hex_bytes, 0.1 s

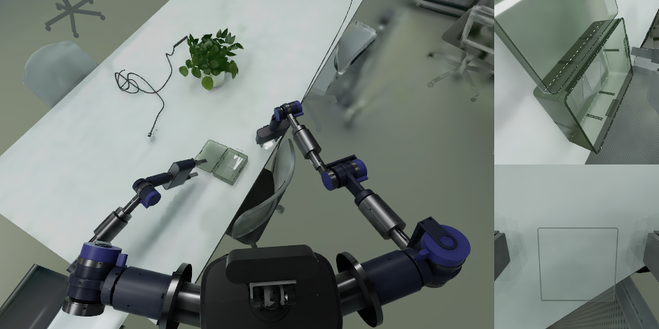R 78 1258 802, -9 98 18, 90 0 43, 75. L -249 1194 625, 60 59 54, 54 -80 27, 89. Camera 1286, -2 88 47, 100 2 0

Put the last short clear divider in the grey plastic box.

7F67FA80780080080029C800800800800800800011
